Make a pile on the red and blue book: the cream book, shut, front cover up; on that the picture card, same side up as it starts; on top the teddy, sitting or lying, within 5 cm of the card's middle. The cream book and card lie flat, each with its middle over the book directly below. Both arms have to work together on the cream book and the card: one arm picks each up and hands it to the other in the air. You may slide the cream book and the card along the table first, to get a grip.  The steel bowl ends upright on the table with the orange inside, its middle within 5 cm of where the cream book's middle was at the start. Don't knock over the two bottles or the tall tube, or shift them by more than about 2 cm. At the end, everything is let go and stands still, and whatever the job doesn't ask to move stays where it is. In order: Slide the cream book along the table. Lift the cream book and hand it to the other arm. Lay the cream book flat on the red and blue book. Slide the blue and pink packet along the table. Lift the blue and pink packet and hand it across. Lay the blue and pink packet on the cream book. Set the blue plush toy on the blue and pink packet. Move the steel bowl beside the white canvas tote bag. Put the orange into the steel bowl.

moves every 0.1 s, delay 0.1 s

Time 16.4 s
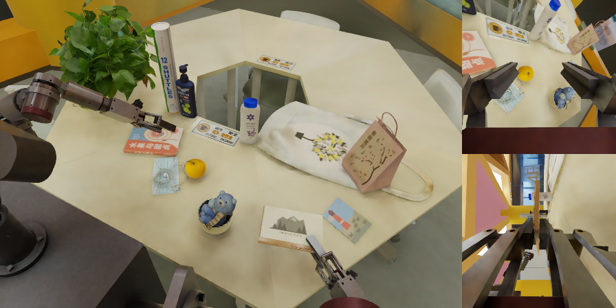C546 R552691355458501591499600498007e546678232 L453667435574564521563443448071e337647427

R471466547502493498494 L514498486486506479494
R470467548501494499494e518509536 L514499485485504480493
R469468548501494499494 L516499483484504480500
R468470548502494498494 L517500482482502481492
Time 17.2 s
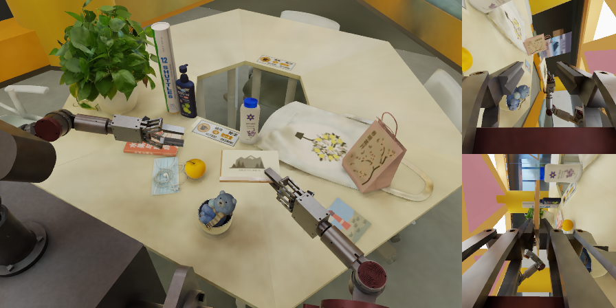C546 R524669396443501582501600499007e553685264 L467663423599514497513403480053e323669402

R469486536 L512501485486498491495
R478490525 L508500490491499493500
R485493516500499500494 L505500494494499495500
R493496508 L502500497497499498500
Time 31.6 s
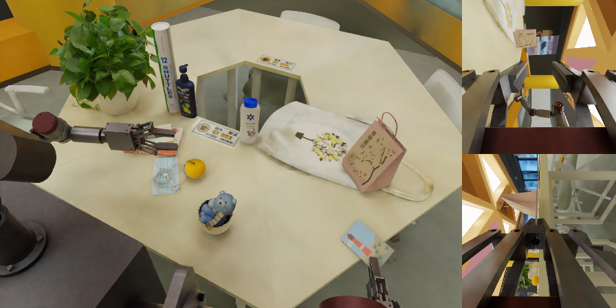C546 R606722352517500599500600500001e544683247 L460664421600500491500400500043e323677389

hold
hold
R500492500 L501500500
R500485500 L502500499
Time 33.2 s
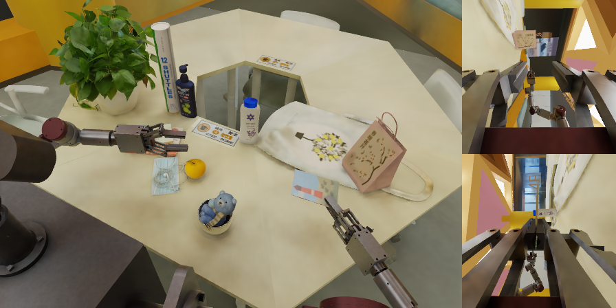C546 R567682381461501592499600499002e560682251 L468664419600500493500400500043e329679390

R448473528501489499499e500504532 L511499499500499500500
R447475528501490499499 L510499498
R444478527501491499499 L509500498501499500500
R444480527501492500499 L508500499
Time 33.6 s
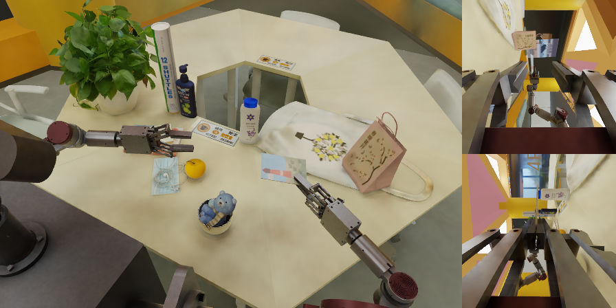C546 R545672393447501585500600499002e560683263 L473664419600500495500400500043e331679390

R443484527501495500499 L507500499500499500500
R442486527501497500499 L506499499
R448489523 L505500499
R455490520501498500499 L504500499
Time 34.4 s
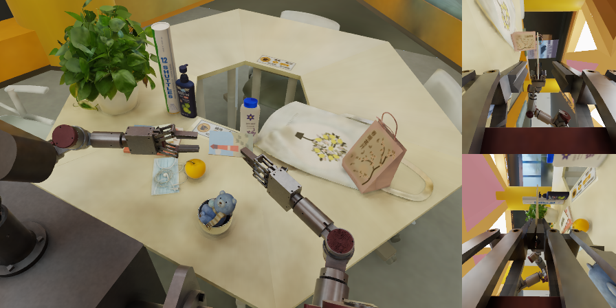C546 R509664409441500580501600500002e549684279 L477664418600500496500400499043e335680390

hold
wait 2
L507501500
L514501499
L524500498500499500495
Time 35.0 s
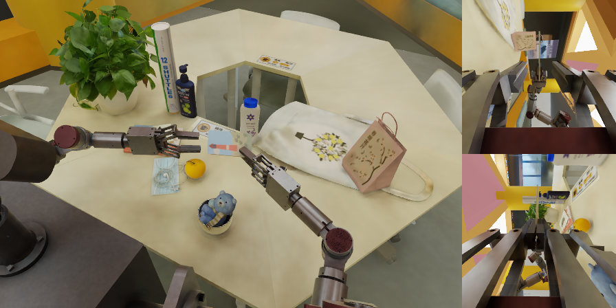C546 R509664409441500580500600500002e548684279 L479664418600500496500400500043e337680391

L532500499500499500495
L527499498501500499494
L519499499
L509500499500500500463
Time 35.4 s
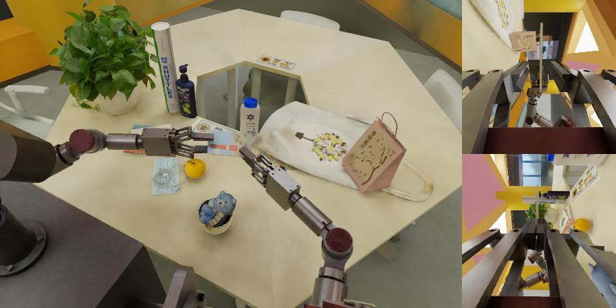C546 R509664409441500580500600500002e548684279 L489665418600500497500400500037e345680391

L502499499500500500464
L500499500500500500478
hold
hold
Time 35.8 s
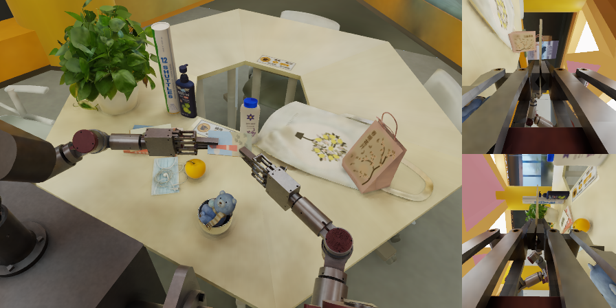C546 R509664409441500580501600500002e548684279 L491664418600500497500400500002e347680391

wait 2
R501500499500499500531
R501500499500499500531
R503500496500500500523 L494500503
R506500492500500500506 L487500506
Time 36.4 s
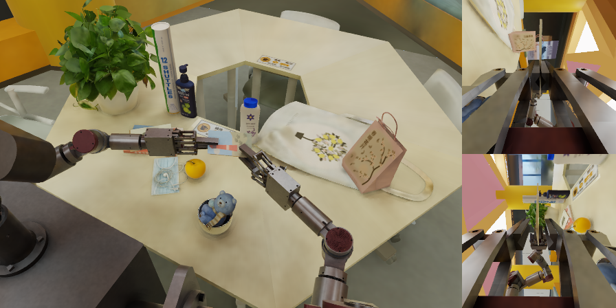C546 R509664409440500580500600500029e549684279 L491664418600500497500400500002e346680392

R512501485 L474501512
R516502479 L463502517
R521507477501497491500 L454507526499499502500
R523511476503495483500 L449511532499498503500
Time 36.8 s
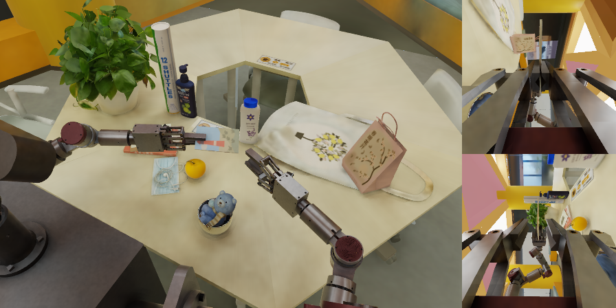C546 R514664402439501579503600501031e552684274 L479664424600500497500400499001e337679393

R522513482505494478500 L450516537499496504500
R519514488505493476500 L452520538499495505500
R517513492505492476500 L454522539500495506500
R515512493505492475500 L454522541499495507500
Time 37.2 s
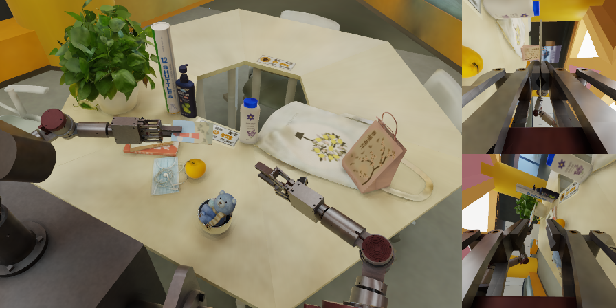C546 R521669395435515574533594510031e565681273 L458671439600506503506400500001e324676393

R515512494505493475500 L455521540499495506500
R515512494505493476500 L455521540500495506500e487494502
R515512494505492476505 L455522540499495506500
R515512494505492476505 L456521539499495506500
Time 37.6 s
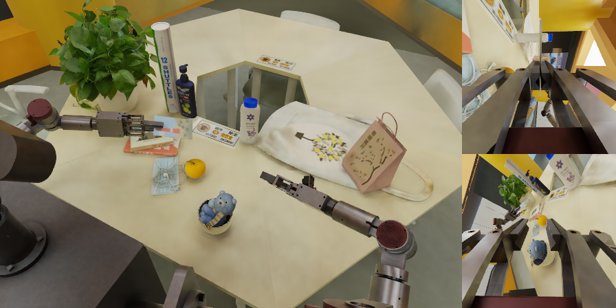C546 R527675393436534568563575522032e576675276 L439681456598515510515401502001e317672395

R515512494505493476505 L456526538499495507500
R515512494506493476500 L457528538500495507500
R515512494506492476500 L464533532499495507500
R515513494505492476500 L470536527498495508500
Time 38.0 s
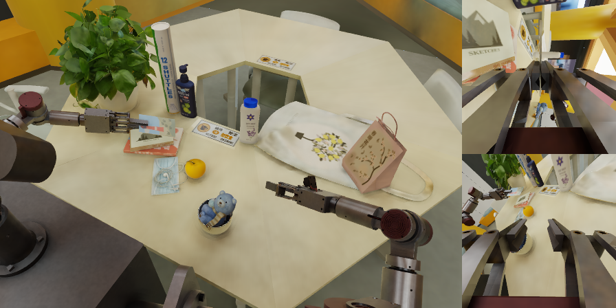C546 R532681390444551565582545536037e583670279 L421693472595526517525403504001e313669398

R515512494504493477500 L480531518499497506500
R514511494504494478500 L488525511500498503500
R512509496504495482500 L494518505
R510507496503496486500 L499513501
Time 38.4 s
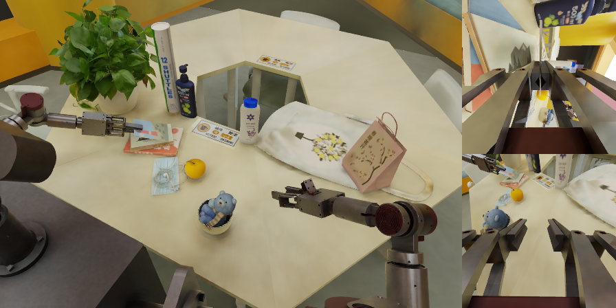C546 R537686388456563564587514547037e587667280 L413706479592533521532406506001e314668400

R507505497502497490500 L500507500
R505504498501498493500
R503502499500499497500
R502501499
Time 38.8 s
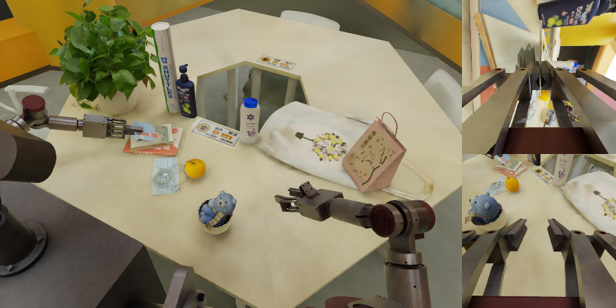C546 R540688387462566565586500550037e588666280 L413708479592533521532406506002e315668400

hold
hold
L500500499500500501530
L499500499500500501530
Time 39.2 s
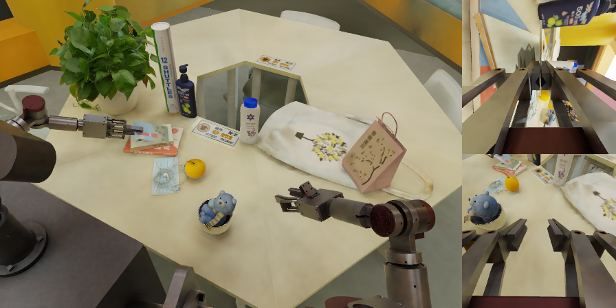C546 R540688387462566565586500550037e589665280 L413708479592533521532406507005e315668400

L494500499499500504522
L491500498498500507505
L479501496500500507500
L470501494500500506500
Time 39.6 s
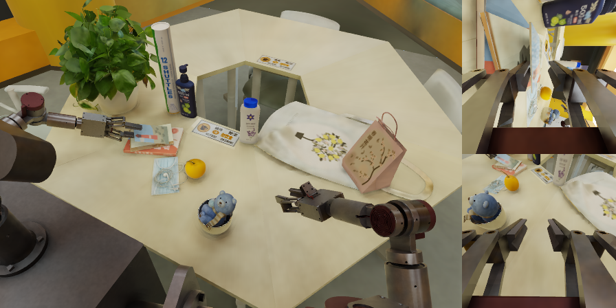C546 R540688387462567564586500550037e589665280 L410708478590539520538408509030e312666400

L474490492499500503500
L480478492
L496461488503503502500
L510449483506505504500
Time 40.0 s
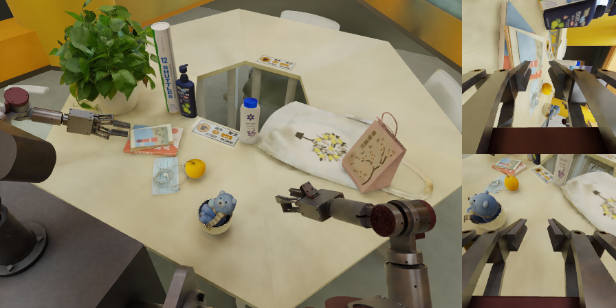C546 R540688387463567564586500550037e589665280 L402701475589542519541409509030e303661398

L527459475513511509508
L540473468519518513508
L547477465522521514511
L549477466523521513507e523489532
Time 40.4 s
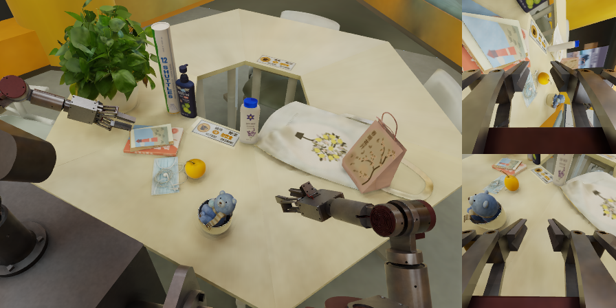C546 R540688387462567564586500550037e589665280 L415686463585551511552416482038e301653404

L549478467524521513510e533491535
L550477467524521513507
L551478465524523512510
L551479465524524511507
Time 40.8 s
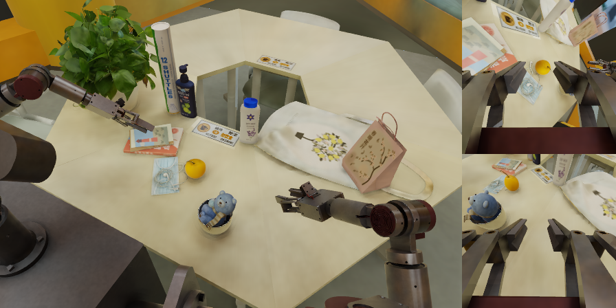C546 R540688387462567564586500550037e589665280 L435679448575565505554442440049e316648419

L551482462524526511510
L551485460524528510507
L548489458523530509511
L545494457522531509508
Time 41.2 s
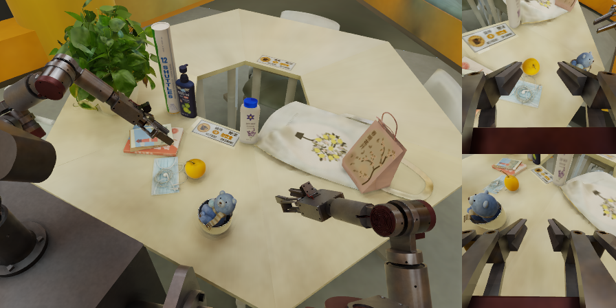C546 R540688387462567564586500550037e589665280 L454674432564577502530477407061e344640430

L542499457520531509510
L540502456519532509506
L537505457519532508509
L535508457518532508507
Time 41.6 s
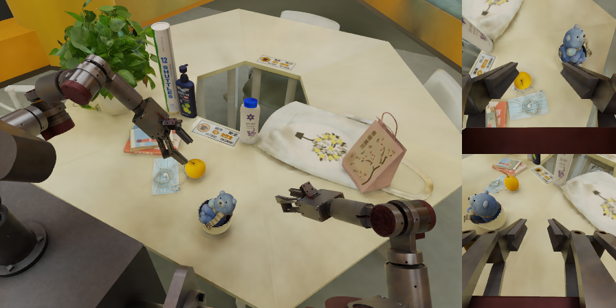C546 R540688387463567564586500550037e589665280 L471676415553585499484509402071e371631430

L533510457516530508509
L533510457516529507506
L528514458510519504505
L523517460505509502500
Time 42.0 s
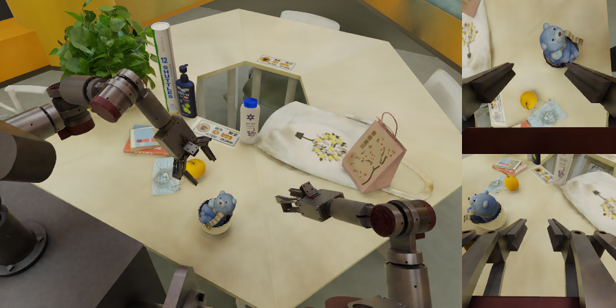C546 R540688387462567564586500550037e589665280 L484680398542591500443527422080e391623422

L515515471502505501500
L509511480
L504506490
L500502496
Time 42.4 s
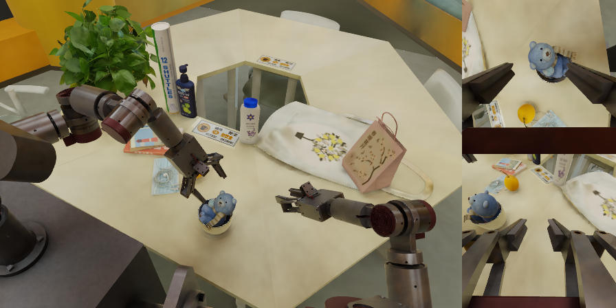C546 R540688387462567564586500550037e589665280 L490685388541591500437528427082e399623415

hold
hold
hold
hold
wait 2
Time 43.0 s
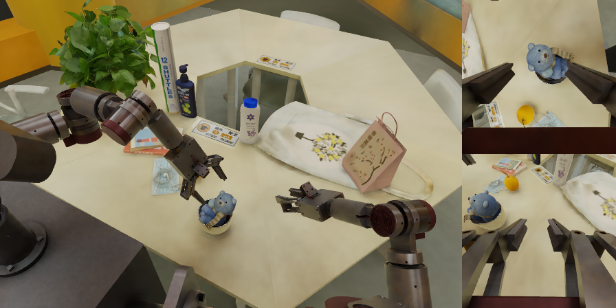C546 R540688387462567564586500550037e589665280 L490686387541591499437528427082e400624415

hold
L503505499
L505510499
L509518499
L512525499
L513527498
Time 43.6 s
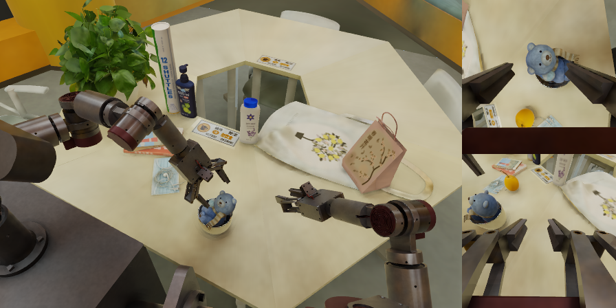C546 R540688387462567564586500550037e589665280 L493691387541591500438528427082e401626413

L513527497
L509521497
L506515498
L503507499500500500460
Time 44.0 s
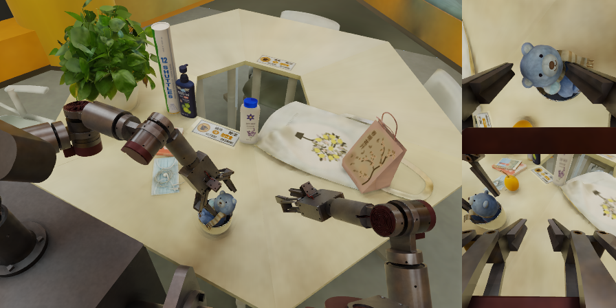C546 R540688387462567564586500550037e589665280 L498701387541591499438528427082e403630410

L500502499500500500460e501495501
L500500500500500500464e500495502
L499500501501500500476
L498501501501500501476
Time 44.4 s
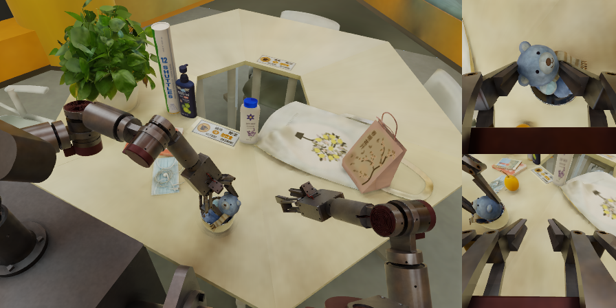C546 R540688387462567564586500550037e589665280 L499701386543590499438529427061e403629409

L499502501500500501478
L498502499500500501482
L496504502500500501482
L498502501500500501482
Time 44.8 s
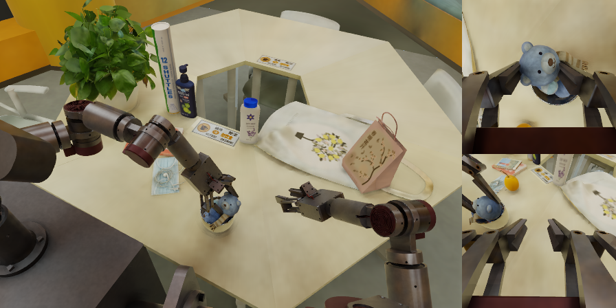C546 R540688387462567564586500550037e589665280 L500700386543590500438529427055e403629409

L497495500
L498488500
L499473501
L500461500
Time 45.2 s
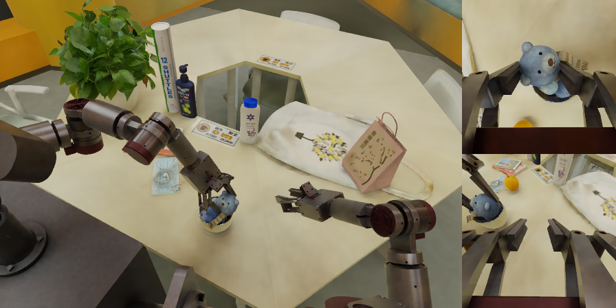C546 R540688387462567564586500550037e589665280 L498698387541591500438528427055e404627410

L498454505
L494450508500498499490
L480460522500494499490
L468472535501491500490e474485527
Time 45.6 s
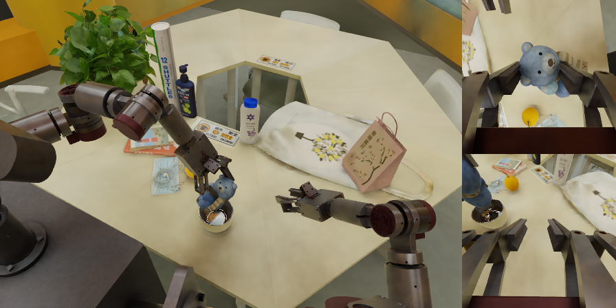C546 R540688387462567564586500550037e589665280 L495680389541591501440528425055e403617413

R498500500 L461484544501489500490e467494530
R495501501 L458490547501489499490
R492502502499500499500 L456495548500488500490
R489503502498500498500 L456496549500488500490
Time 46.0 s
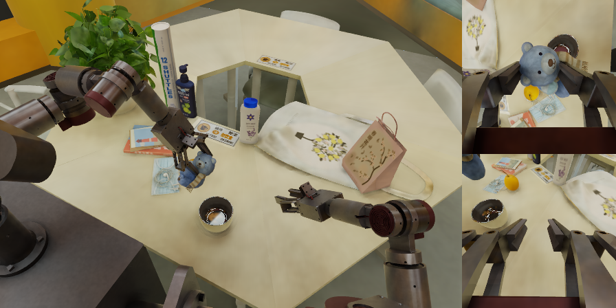C546 R539689387463567564586500550037e588665281 L479673406541591508452528417055e390615424

R484503503498500498500 L457497549500488500490
R480504504498500499500 L458499550500487500490
R476505505497500498500 L460501552500487500490
R474506505497500498500 L461503553500488500490
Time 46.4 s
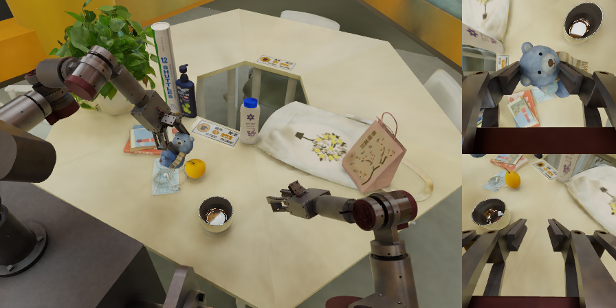C546 R533691388465571561587500549037e585666287 L462672426539591514468528410055e373617432

R470506506497499498500 L463505552500488500490
R468508505496499497500 L464507553500487500490
R466507506496499497500 L466510554500487501490
R466507506497500498500 L468511554499488501490
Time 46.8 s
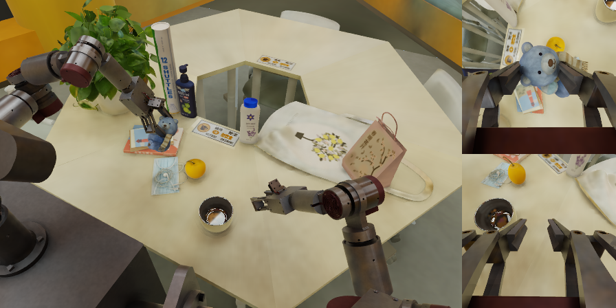C546 R521695390468576557587500550037e577667298 L447674448535591521484528405055e359620436

R469508504498500498500 L469512553499488500490
R471509501498499499500 L470513554500488500490e481510500
R475509498 L470514554500488500490e485509499
R479509497 L470516552500488500490
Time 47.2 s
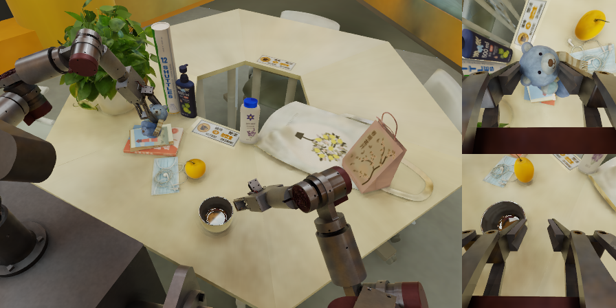C546 R509699391470578554587499549037e569668305 L435679472531591527500528404055e350622436

R484508497 L477523539500492500490
R487506497 L484530527500495500490
R491505498 L490526515
R494503499 L494519507
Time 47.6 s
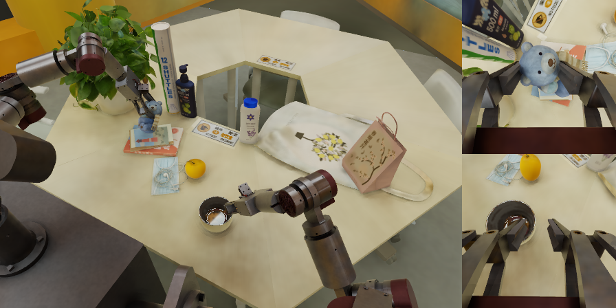C546 R503702390470579554587500550037e566669305 L427689487528591530511528405055e346626435

R496501499 L498510502
L499503500
hold
hold
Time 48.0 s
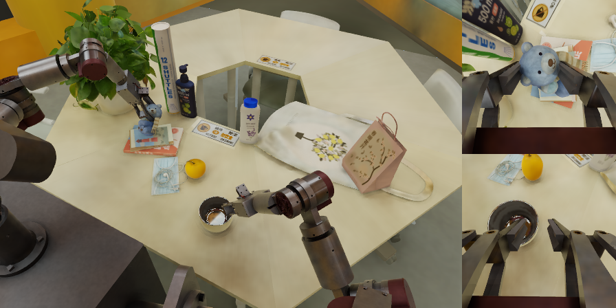C546 R502702390470579554587500550037e565670305 L426692488528591530511528405055e345628435

hold
R499505502 L500504500
R497510504 L500507500
R496516506 L500509500
R494520507 L500509500
R495518506 L500510499
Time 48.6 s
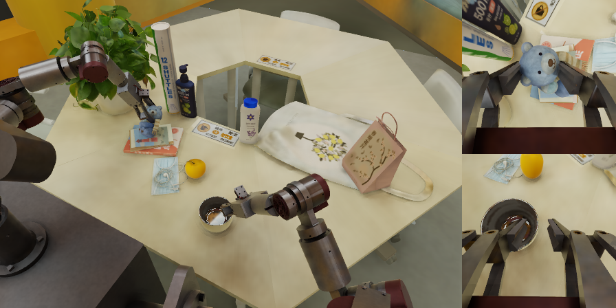C546 R500707392470578554587500550037e564671304 L426695488528591530511528405055e345629435

R496514504 L500509499
R498507502500500500463 L499505500500500500529
R499502500500500500463 L499502500500500500529
R500500500500500500476 L500501500500500500522
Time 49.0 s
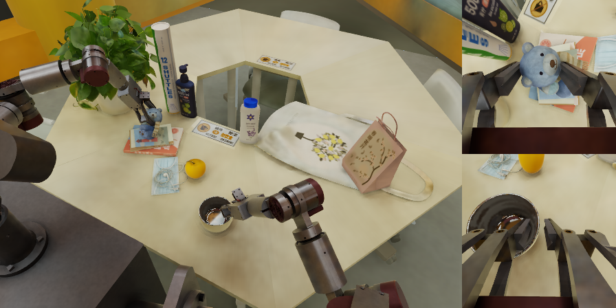C546 R499712393469578554587500549016e562673303 L426698488528591530511528405068e345630434

R500500500500500499494 L500500500500500500506
R500500500500500499494
R500500500500500500494
hold
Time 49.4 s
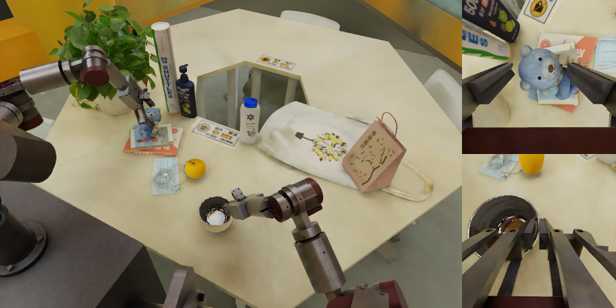C546 R499711394470578554587499549007e562672303 L426698488528591530511528405082e344630434

R502494501 L499494498
R504488503 L497488496
R513481510500502500494 L493478493
R520476516500505500494 L490470490
R534484527500510500494 L489466480500502500500
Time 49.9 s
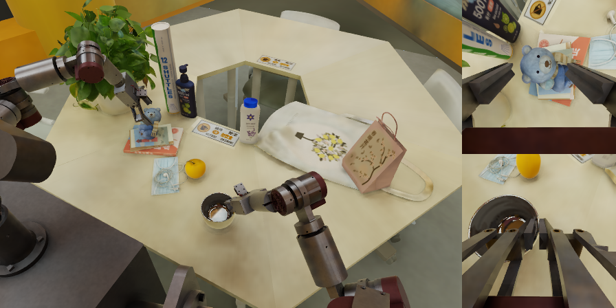C546 R502707396471579554588499548007e563670306 L423692485528591530510528405082e342628435

R544493535501514500494 L489466470500504500500
R548497537501515500494 L488471460500505500500
R549498537500515500494 L489475453500507500500
R549499537500516500494 L490480456501507500500
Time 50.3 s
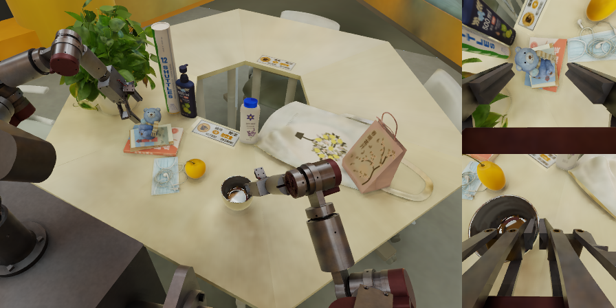C546 R520704409482579559595500530007e564666310 L419679470530591528504528404082e337624435

R548497538500516500494e493490514 L491483463501505500500
R548497537500515500494e490489516 L494488474500504500500
R546497537501515500494 L497492485500503500500
R544503535500515500494 L498496493
